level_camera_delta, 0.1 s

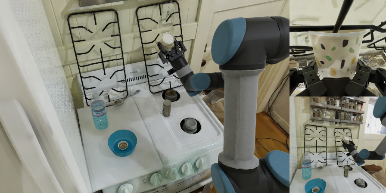R 104 513 956, -51 -65 57, -83 20 -52, 69. Camera 815, 0 68 73, 100 0 0

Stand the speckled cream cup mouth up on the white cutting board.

R500503502
